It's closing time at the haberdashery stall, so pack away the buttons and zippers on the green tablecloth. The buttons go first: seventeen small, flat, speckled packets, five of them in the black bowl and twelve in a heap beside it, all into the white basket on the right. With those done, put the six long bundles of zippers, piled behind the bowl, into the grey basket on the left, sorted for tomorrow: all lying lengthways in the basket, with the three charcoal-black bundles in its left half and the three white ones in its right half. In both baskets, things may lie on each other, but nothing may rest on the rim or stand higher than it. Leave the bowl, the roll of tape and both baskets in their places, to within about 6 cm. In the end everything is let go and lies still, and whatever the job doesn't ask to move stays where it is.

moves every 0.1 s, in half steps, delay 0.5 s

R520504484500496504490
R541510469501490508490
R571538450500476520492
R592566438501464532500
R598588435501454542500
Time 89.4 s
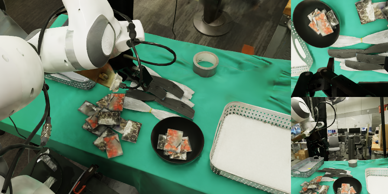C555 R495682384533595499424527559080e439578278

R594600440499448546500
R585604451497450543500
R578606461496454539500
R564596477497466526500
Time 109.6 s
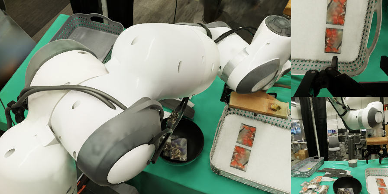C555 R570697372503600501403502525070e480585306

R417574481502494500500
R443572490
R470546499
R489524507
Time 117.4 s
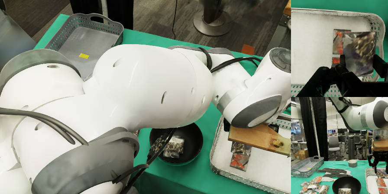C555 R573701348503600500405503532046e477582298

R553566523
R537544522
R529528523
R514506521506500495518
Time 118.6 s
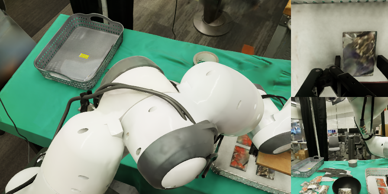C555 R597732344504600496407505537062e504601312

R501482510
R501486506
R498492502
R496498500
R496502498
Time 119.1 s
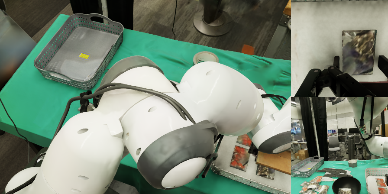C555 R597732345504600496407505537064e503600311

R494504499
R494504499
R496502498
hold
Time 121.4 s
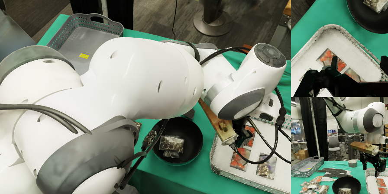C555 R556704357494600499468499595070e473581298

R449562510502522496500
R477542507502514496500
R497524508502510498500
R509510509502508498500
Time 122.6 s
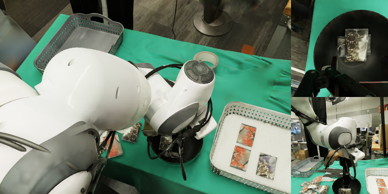C555 R523717360493600503516498599070e463578293

hold
hold
R500498496
R500498496
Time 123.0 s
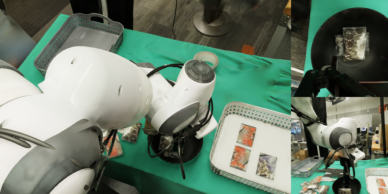C555 R525717361493600504518498598070e464578293

R500498496
R500498496
R500498496
R500498496
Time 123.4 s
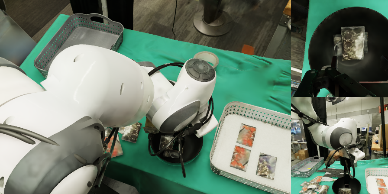C555 R525717362493600503518498598070e464578294

R500498496
R500498496
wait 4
R492514501499500494500
R484530504497500490500
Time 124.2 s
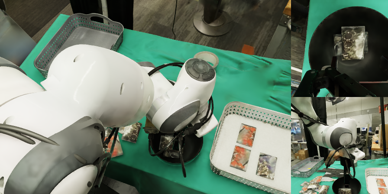C555 R525717361493600503518498598070e464578294

R481550506497500486500
R477568509497500486500
R481576508499500490500
R487578507
R495566507
R499556506
R499542506
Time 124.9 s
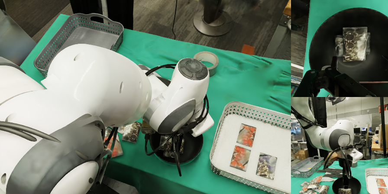C555 R524719361496600501518500598070e464578295

R499532506
R499526508
R499522508
R499518508
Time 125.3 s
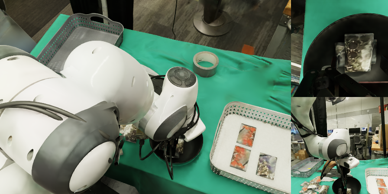C555 R522729361500600499518501598070e468580301

R499514508
R499512508
R499510508
R499510506
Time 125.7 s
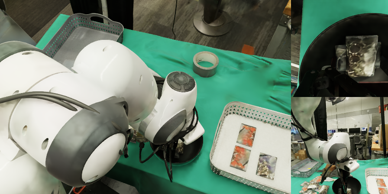C555 R522732361500600499518501598070e471581304

R496508504
R498506502
hold
R498500500500500500462
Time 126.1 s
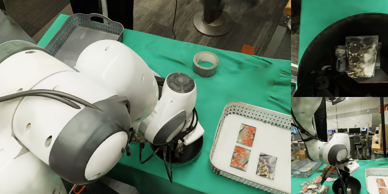C555 R522733361500600500518500598070e471582304

R500498500500500500462
R500498500500500500464
R500498498500500500473
R498500498500500502481
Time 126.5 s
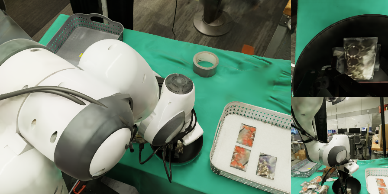C555 R522735362501600500518500598070e472582306

R498502496500500502485
R498502496500500502485
R498502496500500502486
R498502496
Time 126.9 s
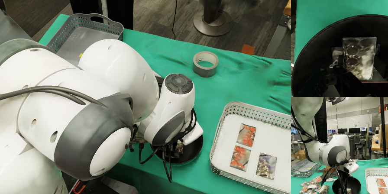C555 R522735363501600501517499598049e472582306

R498502496
R498502496
R498502496
R498502496
R498502496
R498476496
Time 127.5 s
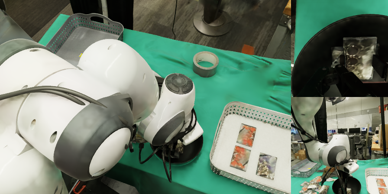C555 R522734363501600501518499598047e472582306

R498450496
R504406496498494500490
R512366497500488500490
R546332493500462498490
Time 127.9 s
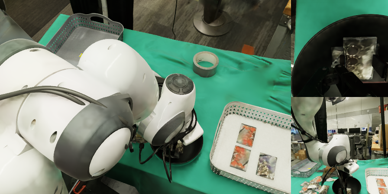C555 R522734363501600501518499598047e472582305

R577314486500440496490
R616334475498420496490
R643362467495408494490
R663412462493400495490
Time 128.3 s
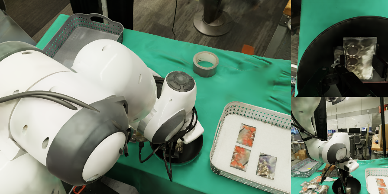C555 R521732362499600500517500598047e471581304

R673450463491396493490
R679496467489394493490
R688530470487394493490
R678568475487402493490
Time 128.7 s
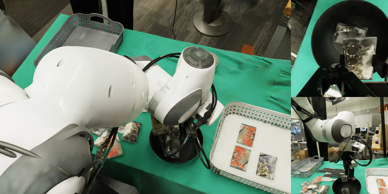C555 R530708361499600501486499599046e462577291

R669594482489412493490
R640610495493434493490
R615614502495452494490
R583602507498470496490
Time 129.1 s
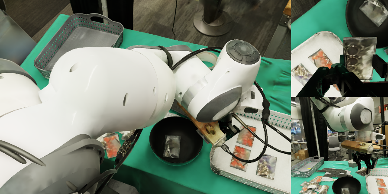C555 R552700356502600502438500579046e467579292

R562586511500484496490
R546562513500492496490
R538542512502496496490
R525518507502498496518
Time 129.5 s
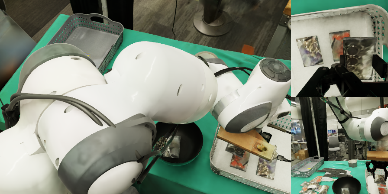C555 R572713351503600499411504546046e481585303

R514502500501500494518
R514492500501500494518
R514488500501500494511
R512488501
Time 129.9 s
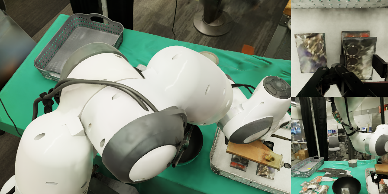C555 R577728351503600497407504538046e491591310

R512488499
R512488499
R510490499
R506490497
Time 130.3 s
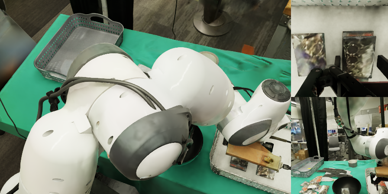C555 R578731351503600497407504537061e493593312

R504492496
R502492496
R500496496
R498498496
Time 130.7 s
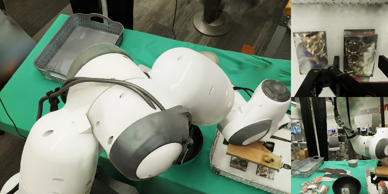C555 R579730352504600498407505537065e493593312

R496500498
R496500498
hold
hold
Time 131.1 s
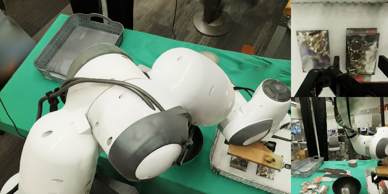C555 R579729352506600498407506537065e493593311

R496468500500502502516
R494434503500502502516
R482390504502524502514
R470356505504544502505
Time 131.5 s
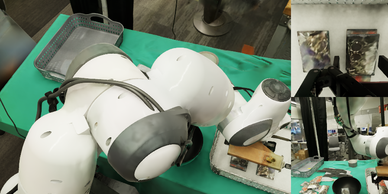C555 R579729351506600498407506537065e492592311

R441350510506568501500
R415360513508582501500
R383402515508590499500
R365440515508594499500
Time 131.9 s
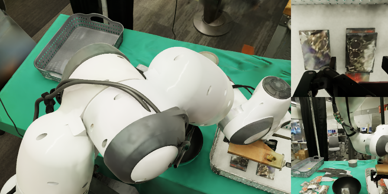C555 R579725352506600498408506539077e490590309

R353486514508596499500
R351514514508598497500
R355542516507596493500
R359560517507594493500
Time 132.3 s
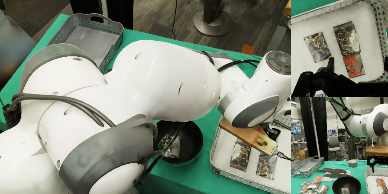C555 R573704354507600500426505567080e479583301

R371572518507578493500
R385576516508562495500
R413574513506538495500
R433570511504522498500
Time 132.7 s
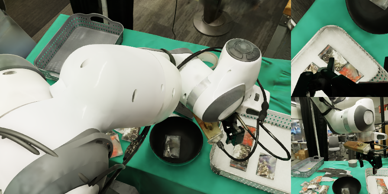C555 R553701357508600499467503594080e466578293

R463546510502510500500
R485528512502506502500
R499514512
R505506513
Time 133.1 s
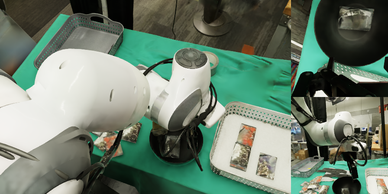C555 R533711359511599498505501600080e461577291

R505506513
R505506513
R505506512
R505506512
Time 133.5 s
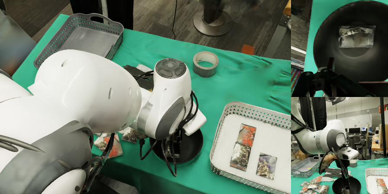C555 R526718359512599498512500599080e461577292

R505502510
R505500508
R502500504
hold
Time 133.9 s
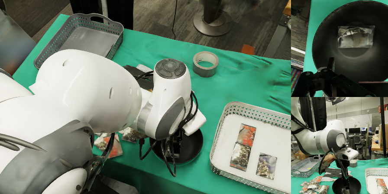C555 R526718360512599499512500599080e461578292

hold
hold
hold
hold
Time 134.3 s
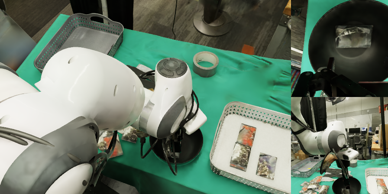C555 R527719361512599499512500599080e462578294

hold
hold
hold
hold
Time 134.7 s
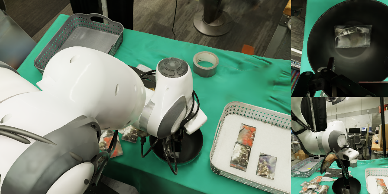C555 R527719361512599499513500599080e463578294

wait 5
R498502498498482500482
R496504498498466502482
R494508499496446502484
R492512499496432504493
R490514499494416505500
R490518499494406505500
R490520501495398507500
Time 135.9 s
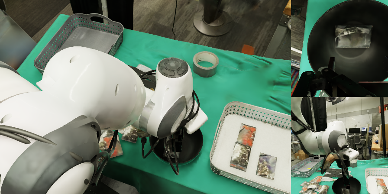C555 R527719361511599499508500600073e463578294

R490522501495394507500
R492522501495394507500
R492522501495394507500
R494522501494400505500
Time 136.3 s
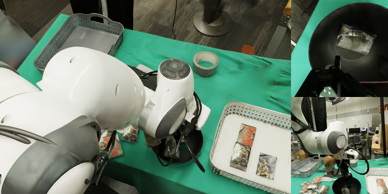C555 R525720361509600500473503596062e463578294

R496520502494406505500
R498520504494420505500
R501520506496432504500
R507532507498456502500
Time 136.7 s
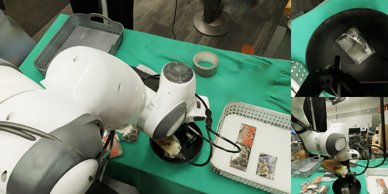C555 R523722361505600501427503568062e464578295

R509542507498476500500
R513548507498490498500
R515552510
R517548512
